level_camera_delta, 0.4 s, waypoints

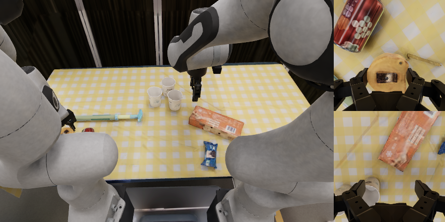R 108 576 596, 0 100 0, 2 0 -100, 85. L -431 690 465, -1 100 -1, -59 -1 -81, 64. Camera 739, -1 76 65, 100 1 0

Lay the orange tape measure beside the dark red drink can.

R500500500500500500501 L504511502500500500460
